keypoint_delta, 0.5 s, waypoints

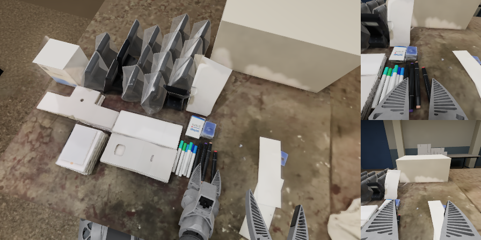R 257 485 -37, 25 37 90, 96 4 -28, 119. L 125 643 49, 31 66 68, 93 -6 -36, 54. Camera 710, 4 94 34, 100 -5 0

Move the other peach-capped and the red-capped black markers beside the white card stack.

R500500500500499500500500500 L519513487502502499494500503
